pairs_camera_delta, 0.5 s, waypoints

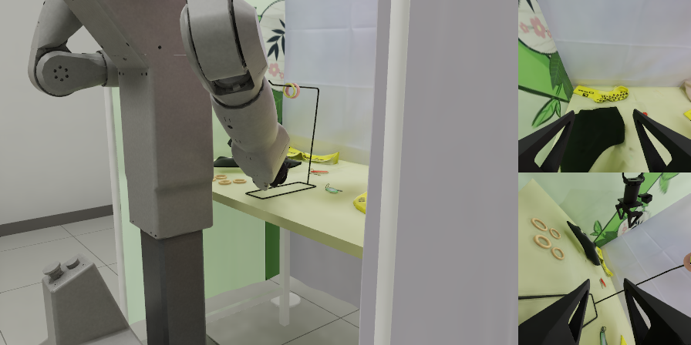R 19 -59 1275, -3 -26 97, 52 -83 -20, 51. L -18 -288 1593, 75 26 61, 60 13 -79, 89. Camera 338, -1 -98 -22

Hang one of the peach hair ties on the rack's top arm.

R: position x=-37 y=+32 z=+59 rotation rx=-29.7 ry=-9.2 rz=+15.8 grip=-1 | L: position x=-2 y=-1 z=+1
